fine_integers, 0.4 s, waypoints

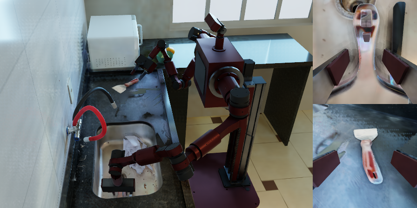R 426 -454 217, 67 41 -62, 53 -85 0, 89. L 563 410 20, -3 -37 -93, -100 9 -1, 58. Camera 502 1559 1351, -9 -82 -56, -99 11 0
42593,-45387,21695,-25305,-7251,-12286,8898,56323,40986,1958,19095,-21026,3754,5808

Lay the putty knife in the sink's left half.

42889,-45618,17734,-25519,-6673,-12432,9024,56327,41003,1968,19118,-21020,3734,5697
